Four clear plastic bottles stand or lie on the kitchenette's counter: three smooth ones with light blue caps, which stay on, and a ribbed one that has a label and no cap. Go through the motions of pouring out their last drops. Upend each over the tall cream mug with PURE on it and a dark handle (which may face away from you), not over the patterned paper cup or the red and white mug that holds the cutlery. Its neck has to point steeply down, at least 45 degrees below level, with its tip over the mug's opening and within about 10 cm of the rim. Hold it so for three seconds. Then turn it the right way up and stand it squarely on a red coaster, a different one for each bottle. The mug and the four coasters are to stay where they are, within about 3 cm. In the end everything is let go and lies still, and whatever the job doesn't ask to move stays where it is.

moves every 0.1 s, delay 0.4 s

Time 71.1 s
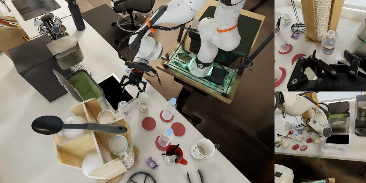C559 R486692357466547418407499538088e585573420

hold
R500497501
R501497501
R501498501
R501498501
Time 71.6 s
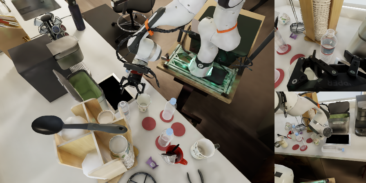C559 R485693356466547419408500538088e583574419

R501498501
R501498501
R501498501
R501498501
R501498501
R501498501
R501498501
R501499501
R502499501
R502500501
R502500501
R502500501
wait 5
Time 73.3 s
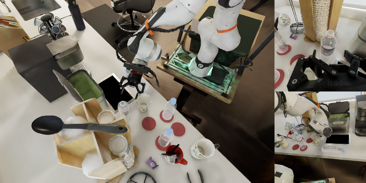C559 R485693356466547419408499538088e583573419

hold
R497505494
R493510488500501499500
R488517477501502499500
R482525468501503499500
R479531462
R478535460
R479533466
R479530472
